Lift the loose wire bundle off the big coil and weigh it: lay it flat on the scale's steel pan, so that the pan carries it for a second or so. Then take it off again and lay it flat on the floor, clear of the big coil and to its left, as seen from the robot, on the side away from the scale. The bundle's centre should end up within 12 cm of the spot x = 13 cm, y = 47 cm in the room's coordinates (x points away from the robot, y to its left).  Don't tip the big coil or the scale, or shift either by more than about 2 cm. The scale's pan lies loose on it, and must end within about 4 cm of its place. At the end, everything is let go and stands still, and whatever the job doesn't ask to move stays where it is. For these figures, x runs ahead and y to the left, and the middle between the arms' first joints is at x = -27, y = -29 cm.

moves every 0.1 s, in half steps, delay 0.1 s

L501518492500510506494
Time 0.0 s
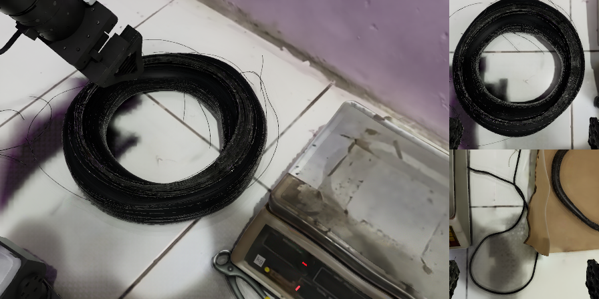C560 R598597225534586537573500432094 L467601343529590532574500433094

L504536483499522511494
L504554475500534518491
L508554469504544520493
L508552466509548522490
L506550468510550520493
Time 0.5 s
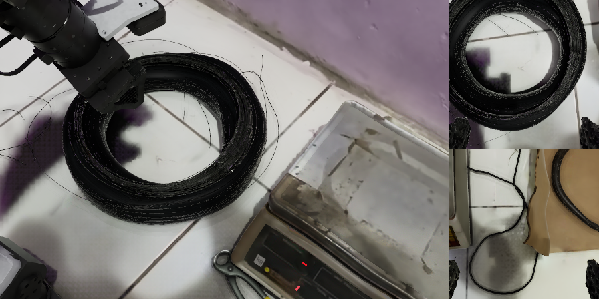C560 R598597225534586537573500432094 L467614338523595521560503420079

L506552471510550520489
L505554472510550520492
L506554473510550520490
L506554473510550520493
L506554473509550522490
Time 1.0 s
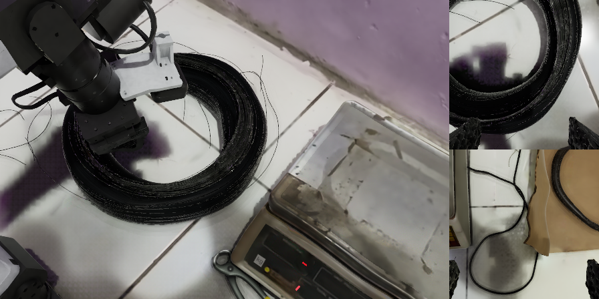C560 R598597225534586537573500432094 L468626331515598515535509407064

L504552475507548520493
L502532485509534513500
L502528487508530512493
L501526489508528512493
L501528486505528512500
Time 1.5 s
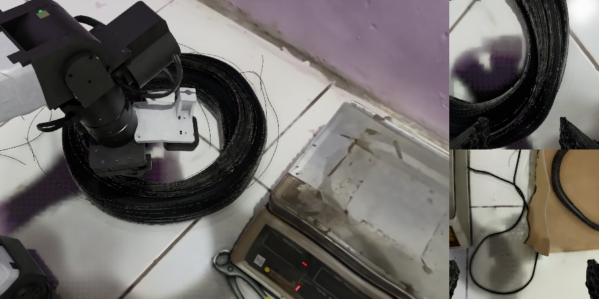C560 R598597225534586537573500432094 L470637327507599513510513401052

L499524487504524510500
L499514493504516507500
L499512493504514507495
L499512493502514509495
L496516490501514510500
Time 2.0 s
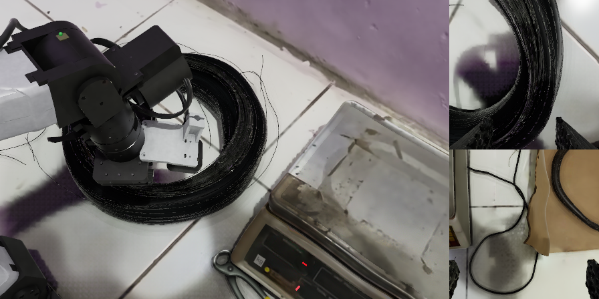C560 R598597225534586537573500432094 L470641325505599514498514401047

L496518490501514510500
L496520490501514510500
L495518491499514508500
L495512494499510508500
L495508497498508507500
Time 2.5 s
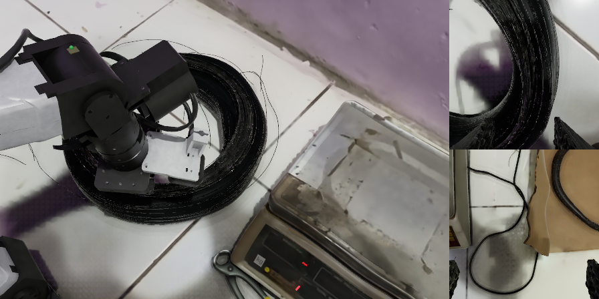C560 R598597225534586537573500432094 L470643323503599515491515402045

L495506497500506506500
L496504496500504506500
L495504497500504506500
L493504495500504506500
L493504495498502504500
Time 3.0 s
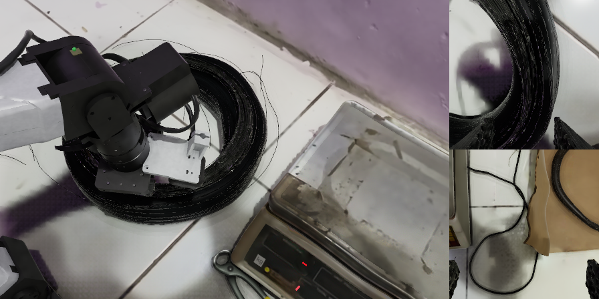C560 R598597225534586537573500432094 L471644323502599515489515402045

L496502496
L497502497
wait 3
L499516501
L498532504
L501550507
L506558516
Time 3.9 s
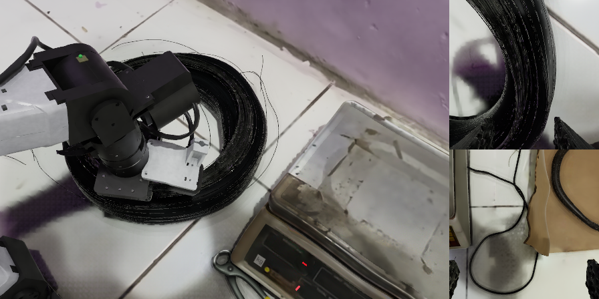C560 R598597225534586537573500432094 L469648322499599513488513402045

L512552519503500495500
L516546524505500493500
L514536525506498492500
L513532523506498492500
L510518520505496493474
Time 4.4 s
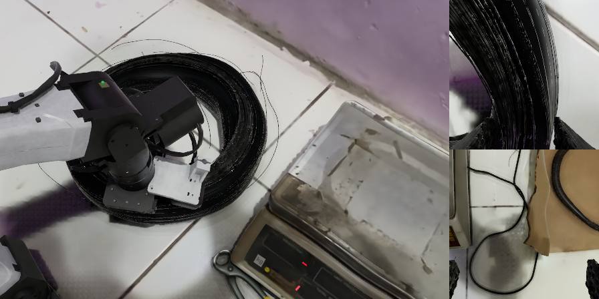C560 R598597225534586537573500432094 L469658323498599512486512402045

L510506518505496493474
L507500517506496495486
L510502529510496496500
L508502530512496495500
L508502530512496495500
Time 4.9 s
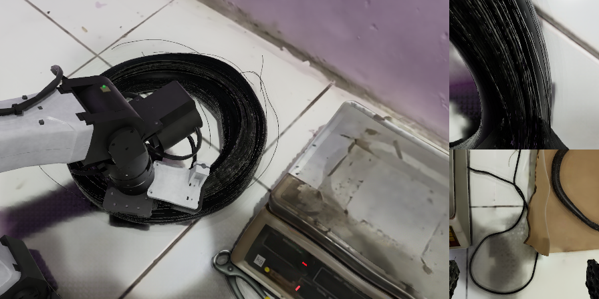C560 R598597225534586537573500432094 L469660321499600509485509402022

L508500530514496495500
L508498530520496496500
L508498530526496493500
L508496533533494492500
L508496536539492493500
L508498536542492493500
L506498537543490491500
L507500539543490491500
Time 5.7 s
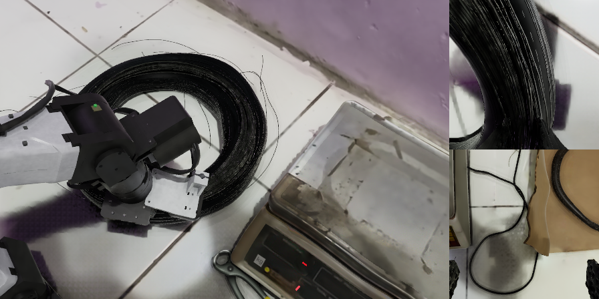C560 R598597225534586537573500432094 L469659321501598521482521404021

L507500539535488491479
L507500539526488493479
L509500540522486491482
L509498540522486491482
L509498540522486491482
L509478540522486491490
L509456540522486491490
L509424540520486493490
L509392540519486491490
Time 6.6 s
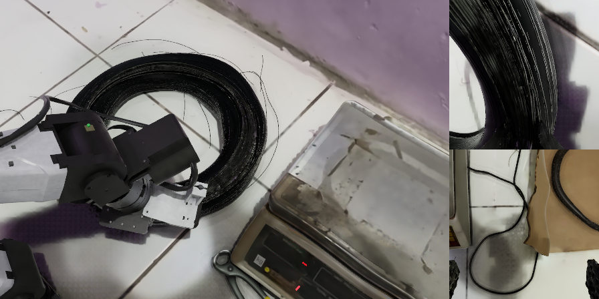C560 R598597225534586537573500432094 L469659320502596528481528406018

L511378543520486490490
L517382544522488486490
L514410543522488486490
L510432539522488489490
L510446539522488486490
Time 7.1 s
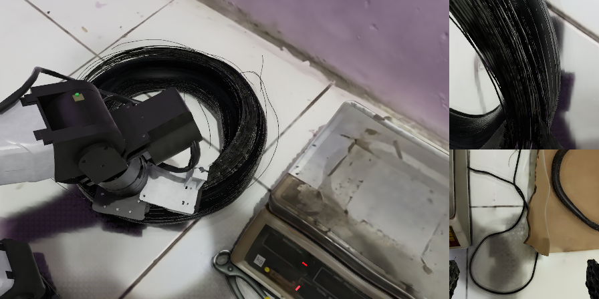C560 R598597225534586537573500432094 L469648320499596527481526405018

L514446541524488484490
L520446544525488483490
L521446545525488480490
L520448544525490483490
L515460535522492486490
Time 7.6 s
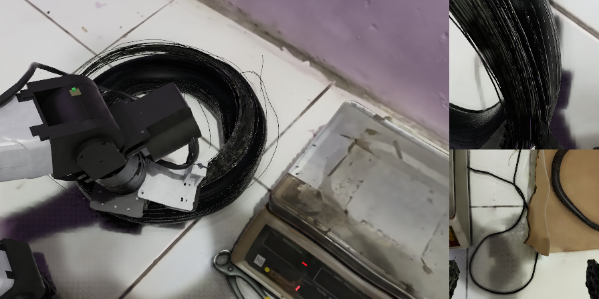C560 R598597225534586537573500432094 L469646321499596528483528405018

L513472526516494491490
L509488516510498494490
L508496509
L507500505
L504500502
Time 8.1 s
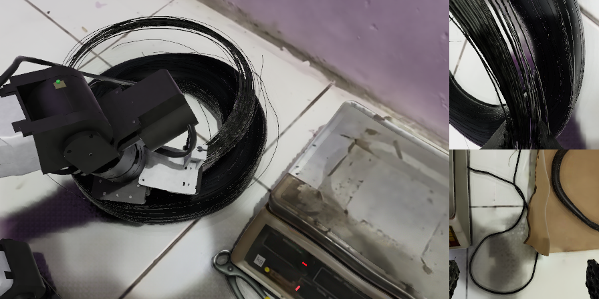C560 R598597225534586537573500432094 L470642325502593536487536408018

hold
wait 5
L509484492
L519464486499504501490
L537446475499512501490
L552442465497516503490
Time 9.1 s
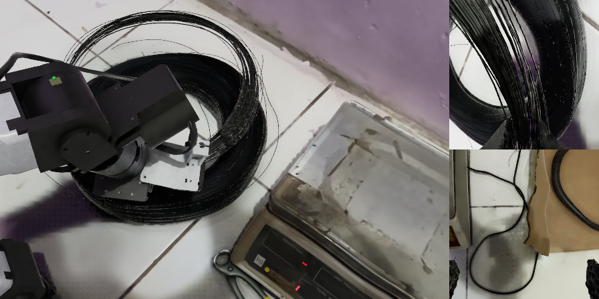C560 R598597225534586537573500432094 L472638325506592538488538408018

L558464454497522508490
L557488447493526514490
L556504445493528517490
L559510446495528515490
L564510446496530511490
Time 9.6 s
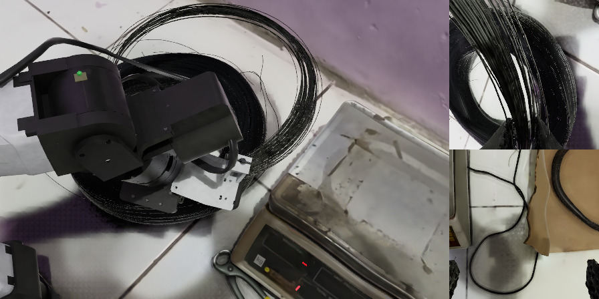C560 R598597225534586537573500432094 L486630318514592537472539412018

L568508448497532508490
L574506448498532507490
L580506448497534505490
L586506446498536504490
L587508445498538504490
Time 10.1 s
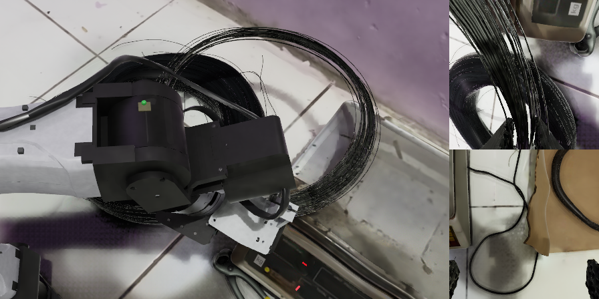C560 R598597225534586537573500432094 L499630309517592534454538420018

L589508440497540503490
L589508440497540503490
L589510438494538502490
L592512435494536502490
L591516433493532501490
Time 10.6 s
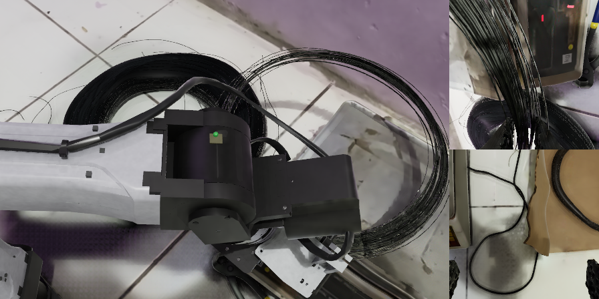C560 R598597225534586537573500432094 L514630301523592531438539432018

L591520431493530501490
L583526434493526501490
L573530441493522501490
L560532447493518501490
L542536457491514502490
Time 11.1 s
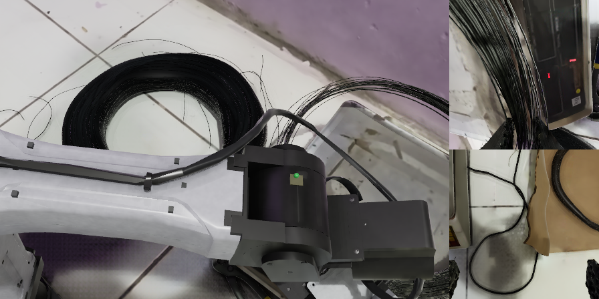C560 R598597225534586537573500432094 L529633292527592528428538442018

L531538465492510499490
L525538470492508499490
L520540472492508499490
L515546471493508504490
L507552472493508507490
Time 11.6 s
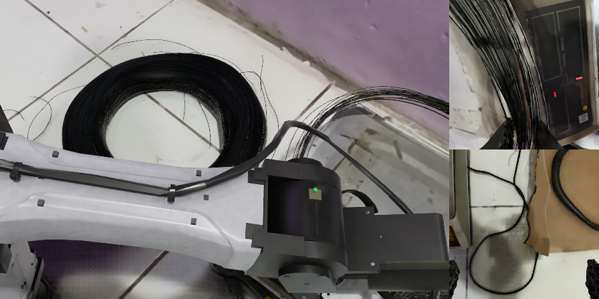C560 R598597225534586537573500432094 L533635291530592527428540444018

L505554472493506507490
L505558472493506507490
L505554472493506507490
L506546473493506507490
L506540473493506507490
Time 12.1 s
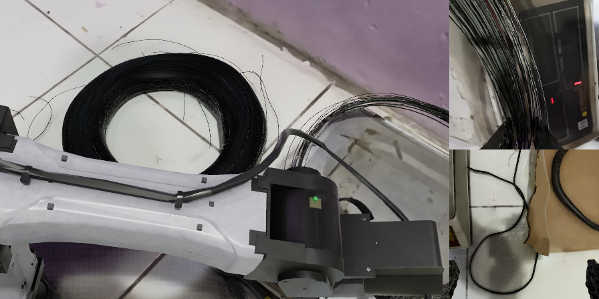C560 R598597225534586537573500432094 L533638291529592527427540444018

L506538473493506507490
L503538473493506507490
L503538473493506507490
L502534475493506507490
L498524480494504505490
